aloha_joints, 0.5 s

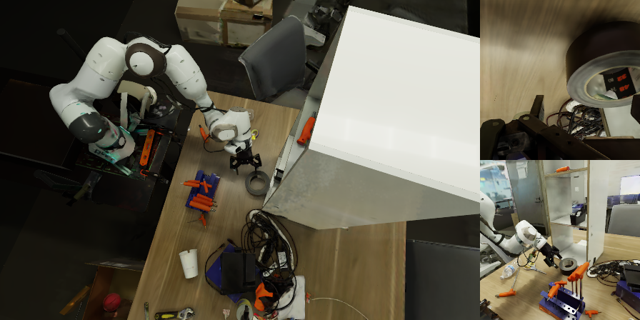R joints 56 59 -43 -112 -5 160 108, 631 43 94, 27 -55 -79, 94 32 10, 82. Camera 681 -255 1271, -8 29 -95, 96 27 0
[0.983, 1.031, -0.758, -1.958, -0.095, 2.794, 1.888, 1.00]

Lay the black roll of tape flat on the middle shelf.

[0.916, 1.103, -0.732, -1.923, -0.087, 2.862, 1.900, 0.66]
